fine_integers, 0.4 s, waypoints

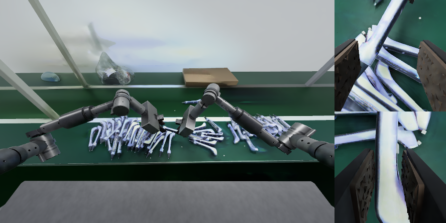R 466 -69 120, 11 32 -94, 96 -27 2, 19. L 468 26 157, 10 -52 -85, -99 -16 -1, 43. Base. Camera 84 1 695, 69 0 -73, 0 -100 0
46589,-6949,12006,-23241,-17602,-4226,1886,46810,2612,15650,20761,-17759,6009,4278,0,0,0

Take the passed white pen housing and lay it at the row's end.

47762,-5617,13279,-20656,-20385,-3491,1204,47434,2612,17104,19333,-19161,5290,4846,-5,-2,1
